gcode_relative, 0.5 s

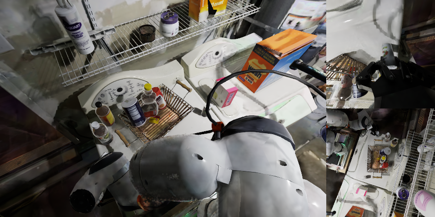R 428 310 62, 54 -17 -83, 27 96 -1, 41. Camera 123 195 825, 47 -27 -84, -50 -87 0

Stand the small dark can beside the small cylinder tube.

G91 G1 X-1.9 Y0.7 Z5.8 A-0.1 B0.0 C0.1 S59.6
